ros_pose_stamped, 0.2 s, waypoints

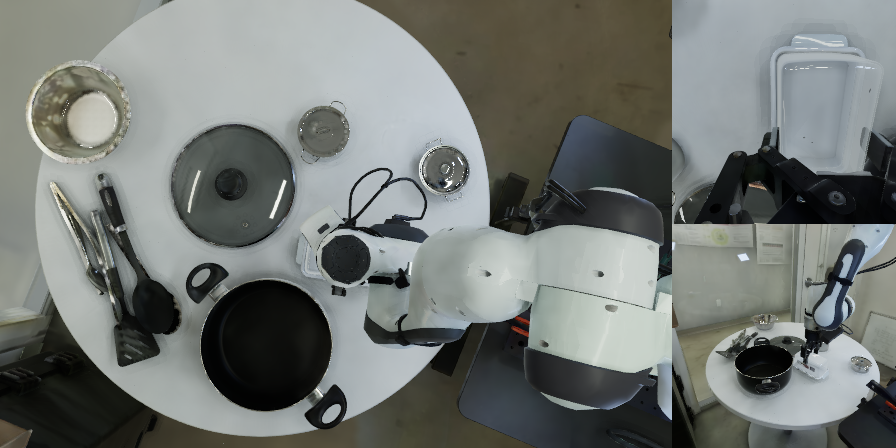R 484 90 69, 1 0 -100, -23 97 -1, 79. Camera 486 94 1393, 3 -4 -100, -93 -38 -1
pose: {position: {x: 0.4841, y: 0.0900, z: 0.0686}, orientation: {x: -0.118, y: 0.993, z: -0.003, w: 0.005}}
gripper: {position: 0.0789}

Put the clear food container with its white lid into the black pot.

pose: {position: {x: 0.4797, y: 0.0897, z: 0.1381}, orientation: {x: -0.118, y: 0.993, z: -0.001, w: 0.002}}
gripper: {position: 0.0387}
